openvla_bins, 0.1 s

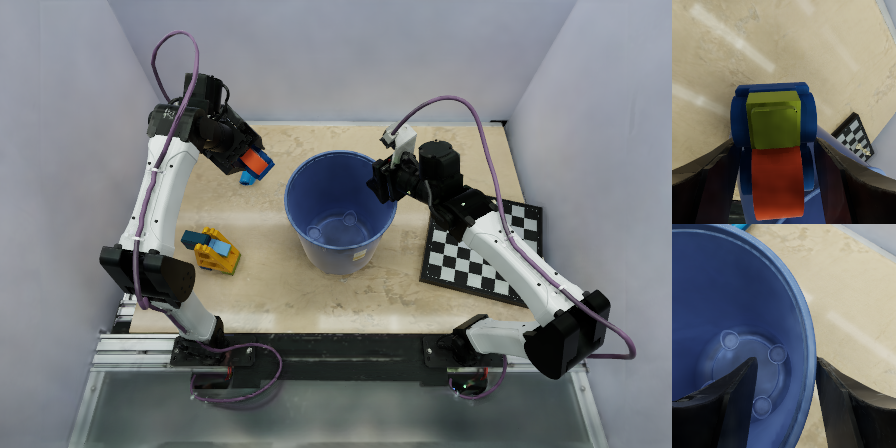R 95 -106 834, -59 -42 69, 77 -56 32, 47. L -195 -154 838, 13 -7 99, 68 -72 -14, 57. Camera 958, 1 -48 -88

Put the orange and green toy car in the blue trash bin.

128 130 128 127 128 128 154 144 134 118 131 135 140 47
